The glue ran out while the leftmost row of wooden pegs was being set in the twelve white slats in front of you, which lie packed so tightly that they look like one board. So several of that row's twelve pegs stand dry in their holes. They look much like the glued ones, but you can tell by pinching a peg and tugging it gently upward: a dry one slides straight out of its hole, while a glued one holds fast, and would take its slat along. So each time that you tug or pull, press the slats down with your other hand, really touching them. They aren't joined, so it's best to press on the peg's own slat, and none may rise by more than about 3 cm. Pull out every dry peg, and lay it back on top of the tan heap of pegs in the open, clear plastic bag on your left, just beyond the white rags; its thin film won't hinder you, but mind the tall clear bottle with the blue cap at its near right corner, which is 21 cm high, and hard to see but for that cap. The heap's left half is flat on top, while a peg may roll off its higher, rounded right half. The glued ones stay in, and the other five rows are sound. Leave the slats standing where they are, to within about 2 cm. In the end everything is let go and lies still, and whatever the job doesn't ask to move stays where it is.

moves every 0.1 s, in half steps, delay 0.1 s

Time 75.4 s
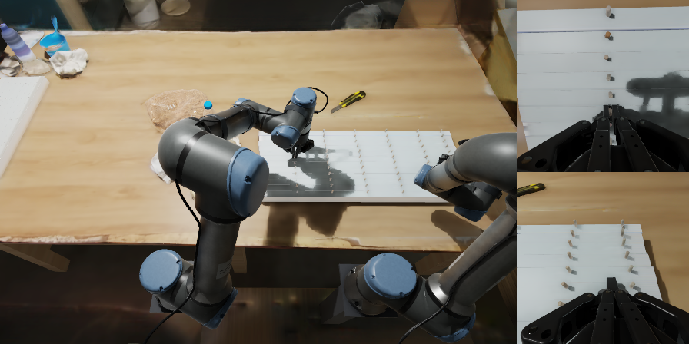C559 R680749416501570571600500498000 L535749418500600500600500498006

L500492500500500500493
L499490502500500500493
L499494502
R498504499 L499496502
R498504499
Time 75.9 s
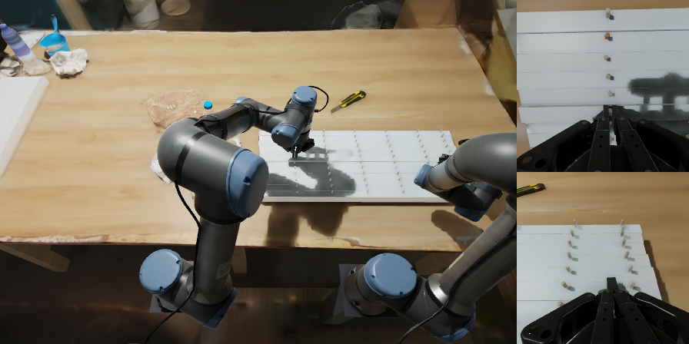C559 R680749416501570571600500498000 L535748418499600500600501498006

R498504499
R499504498
R499504498
R498504499
R498504499
R499504498
R499504498
R499504498
R499504498
R499504498
R499504498 L500504500500500500514
R499504498 L500510500500500500513
R499500498 L500510500500500500513
R500494500 L499510496498500499505
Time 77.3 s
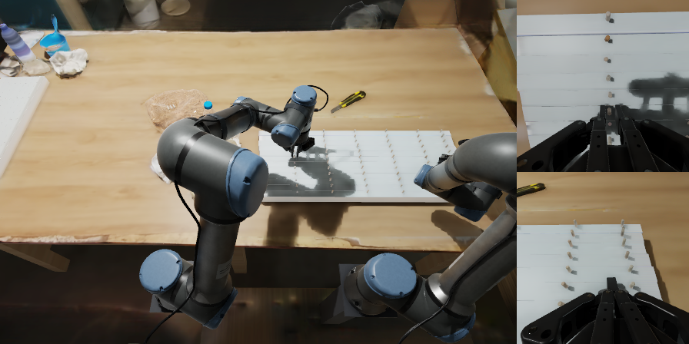C559 R680749416501570571600500498000 L535748419500600501600500499017

R499496504 L500510500
R501496513 L500510506
R500496516 L501508511
R500498515 L502506509
R499500512 L502508507
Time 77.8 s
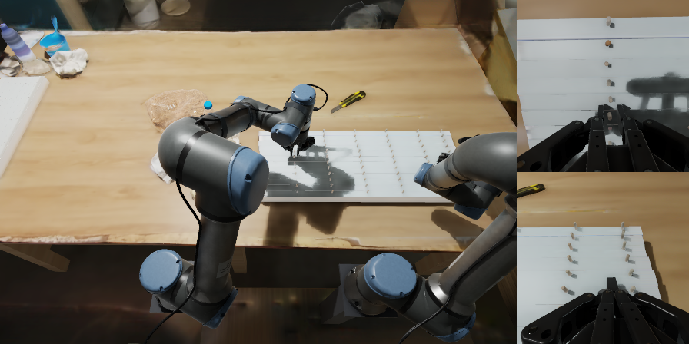C559 R680748417501571571600500498000 L535748420500600500600500499019

R501500513 L502508507
R501498511 L500508506
R502498509 L501508504
R500500508 L501508504
R500500508 L501508502
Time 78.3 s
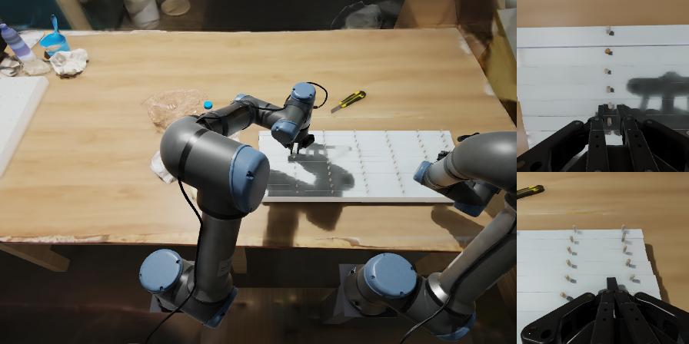C559 R680748419501571571600500498000 L535748423500600500600500499019

R500500508 L499508502
R500498508 L500508500
R500498508 L501508502
R500498506 L501508502
R500500506 L501508502
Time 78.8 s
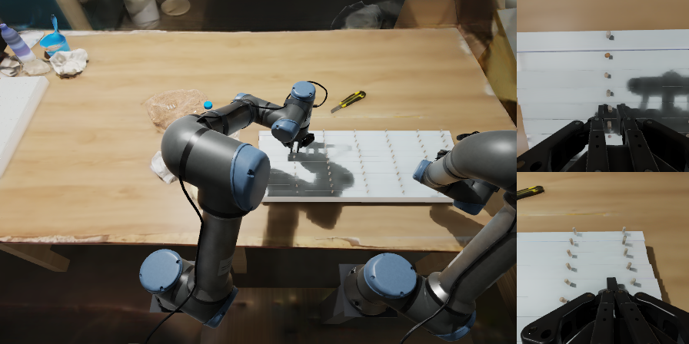C559 R680748421501571571600500498000 L535748424500600500600500499019

R500500506 L500508500
R500500506 L500508500
R501500504 L501508498
R499504502 L501506498
L501506496
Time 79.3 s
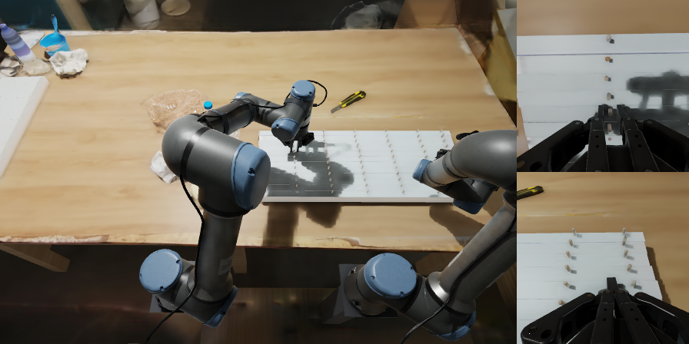C559 R680749422501571571600500498000 L535748425500600500600500499019

R499502502 L501508496498502499492
L501506496500502500492
L501504498500500500492
hold
hold
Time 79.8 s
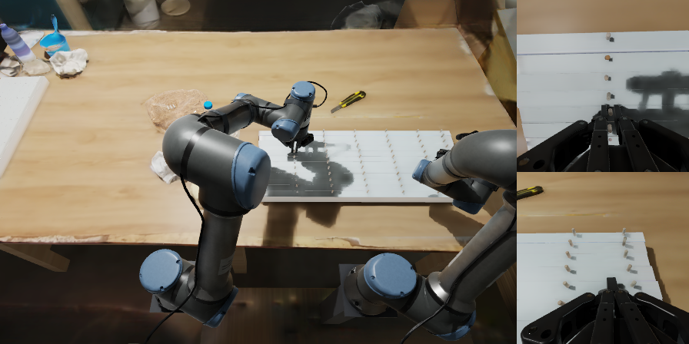C559 R680749422501571571600500498000 L535749425500600500600500498011

hold
hold
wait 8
L500500500500500500488
L500500500500500500488
L500496500500500500488
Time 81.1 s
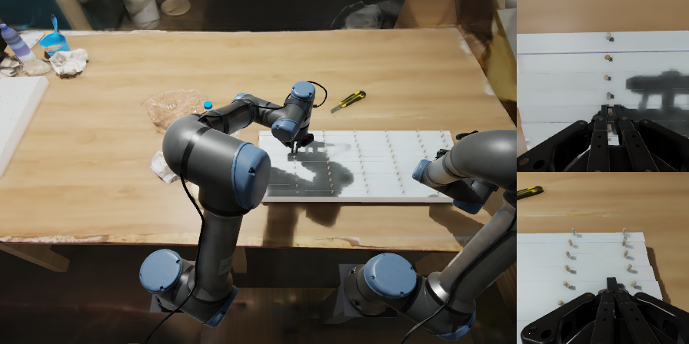C559 R680749422501571571600500498000 L536749425500600500600500498006

L500494500500500500493
L500490500500500500493
L500488500500500500493
L500488500
L500492500
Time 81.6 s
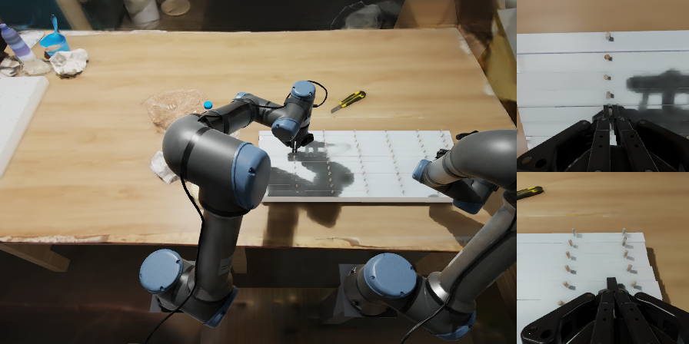C559 R680749422501570571600500498000 L536749424500600500600500498006

L500494500
R500504500 L499494502
R500504500 L500496500
R498504499
R498504499
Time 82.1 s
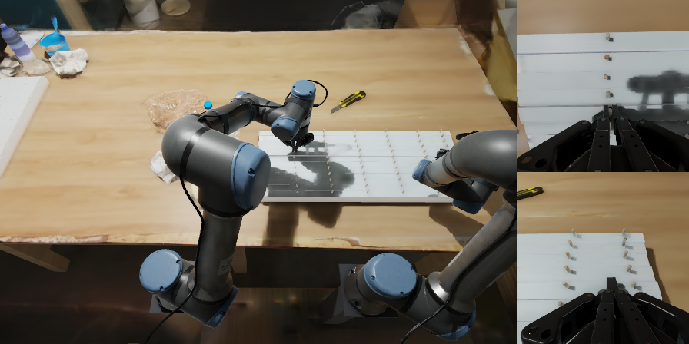C559 R680749422501570571600500498000 L536748425500600500600500498006

R498504499
R498504499
R498504499
R498504499
R498504499
R498504499
R498504499 L500504500500500500514
R498504499 L500510500500500500513
R498500499 L500510500500500500513
R500494500 L500510500
R498496506 L498508506
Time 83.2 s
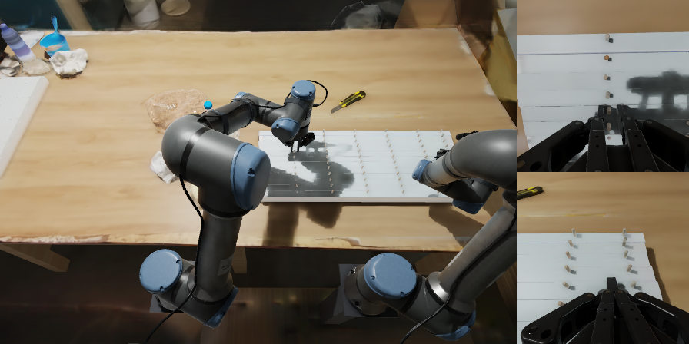C559 R680749422501571571600500498000 L536748425500600500600500498019

R501496513 L497508510
R500496516 L498506514
R500498515 L499506512
R499500512 L499506512
R501500511 L497506510
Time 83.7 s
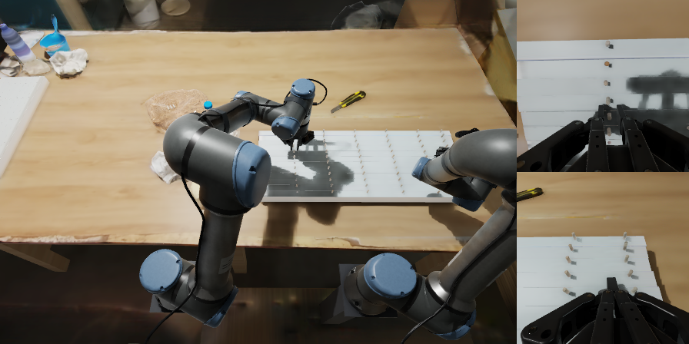C559 R680748424501571571600500498000 L536748427500600500600500498019

R501498511 L497506510
R501498511 L498506508
R499500510 L498506508
R500500508 L498506506
R500500508 L498506506
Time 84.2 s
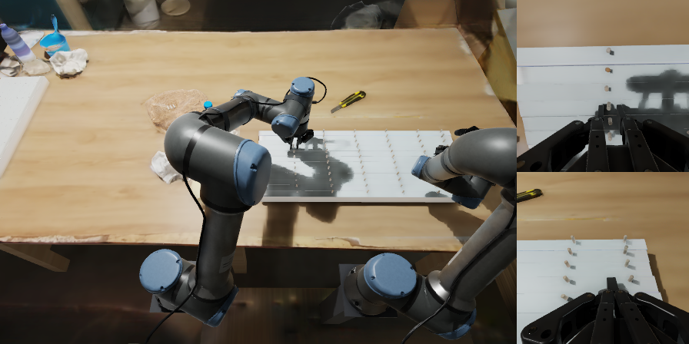C559 R680749426501571571600500498000 L535748429500600500600500498019

R500498506 L498506506
R500500506 L498506506
R500498506 L498506506
R500498508 L498506506
R498498508 L498506506
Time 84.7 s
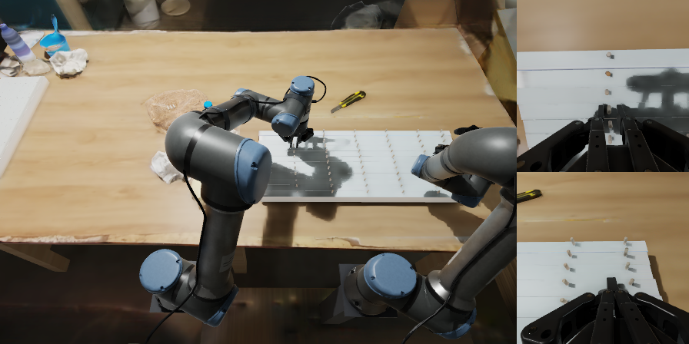C559 R680748427501571571600500498000 L535748430500600500600500498019

R500500506 L499506504
R501502504 L498506501
R501504502 L498506501
L498506501
R500502500 L500504500499500502492
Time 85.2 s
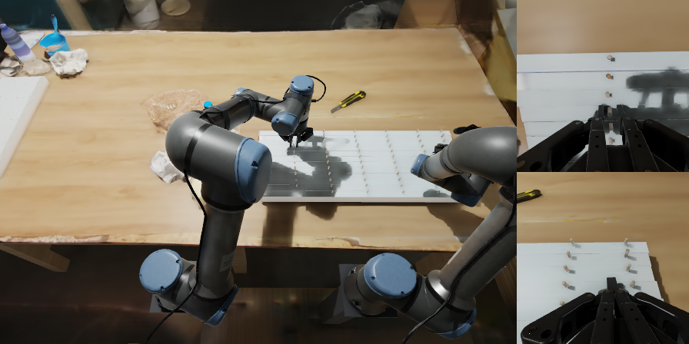C559 R680749428501571571600500498000 L535749431500600500600500498019

R500504500 L500502500500500500492
L500502500500500500492
hold
hold
hold
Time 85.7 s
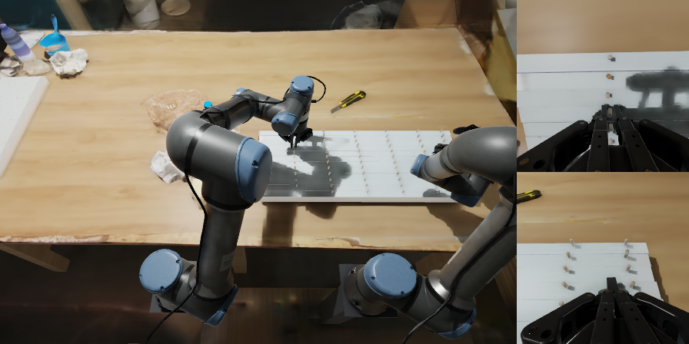C559 R680749428501570571600500498000 L535749431500600500600500498011

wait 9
L500500500500500500488
L500500500500500500488
L500498500500500500488
L500496500500500500495
L500494500500500500495
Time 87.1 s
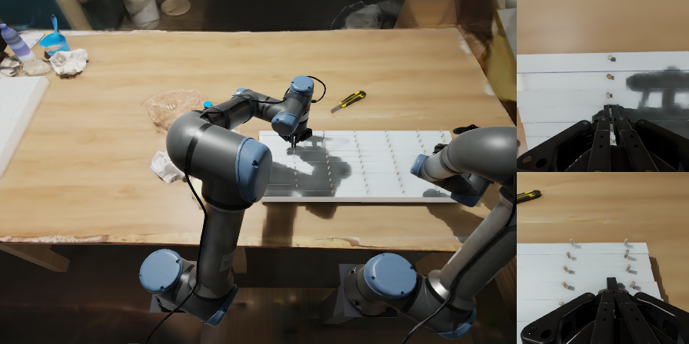C559 R680749428501570571600500498000 L535749431500600500600500498005

L500492500500500500495
L500490500
L500488500
L500488500
L500492500
L500494500
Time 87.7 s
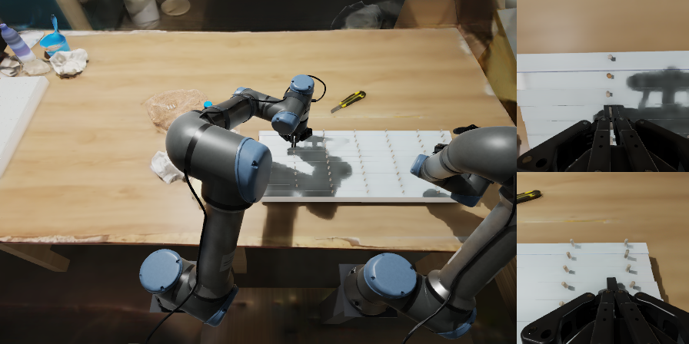C559 R680749428501570571600500498000 L535748431500600500600500498005

L500494500
L500496500
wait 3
L500492500
L500484500
L500472500
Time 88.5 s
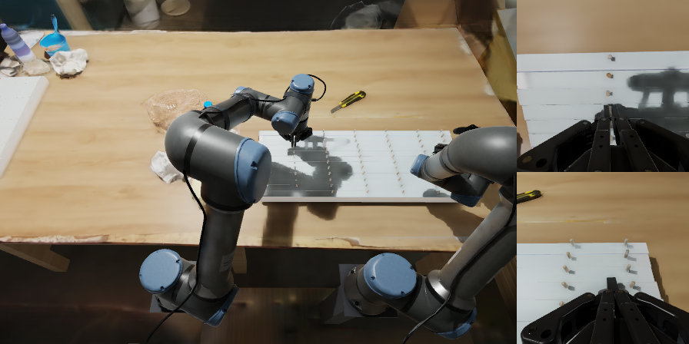C559 R680749428501570571600500498000 L535747431500600500600500498005

L501468502
L501472502
L501474502
L500472500
L500466500
